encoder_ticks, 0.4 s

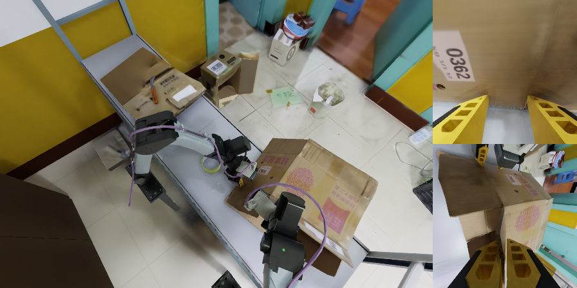R joints 29 72 65 -50 6 -73, 287 -160 217, 53 18 -83, 82 13 56, 2. L joints -31 111 61 -7 29 38, 330 8 43, 15 -65 -74, -98 -22 -1, 55. Camera 63 -106 914, 29 33 -90, 75 -66 0
2380,2863,2791,1481,2116,1212,2,1692,3312,2739,1963,2374,2481,55

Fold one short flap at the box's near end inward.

2447,2896,2867,1388,2135,1226,0,1708,3276,2646,2093,2403,2418,56
